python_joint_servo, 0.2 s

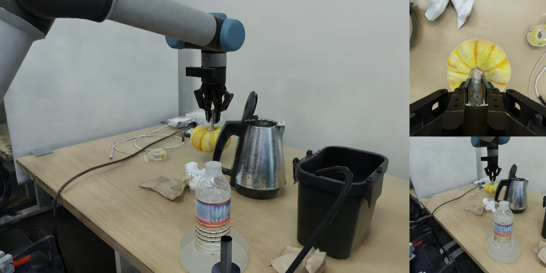R joints -184 -56 70 -103 -90 166, 722 90 142, -1 0 -100, -17 98 0, 17. Camera -51 -628 416, 68 67 -30, 70 -72 0
arm.servo_j([-3.203, -0.980, 1.220, -1.802, -1.569, 2.905])
arm.gripper.move(0.017)

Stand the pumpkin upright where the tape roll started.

arm.servo_j([-3.177, -1.110, 1.343, -1.800, -1.569, 2.931])
arm.gripper.move(0.000)
